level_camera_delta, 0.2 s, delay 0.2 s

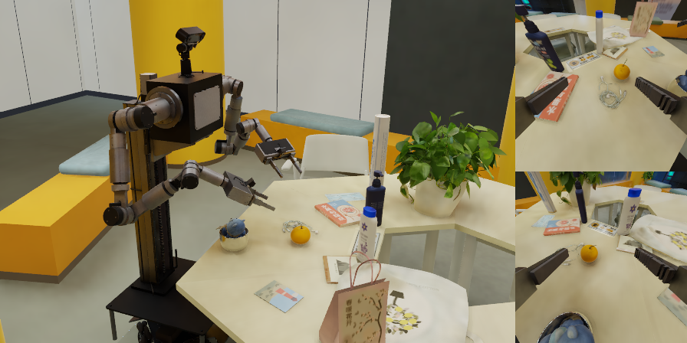R 37 682 1546, 84 50 20, 23 0 -97, 92. L 137 684 1857, 47 50 -73, -84 0 -55, 92. Base. Camera 887, 0 34 94, 100 0 0

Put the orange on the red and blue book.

R500500500500500500500 L500500500 B519499500
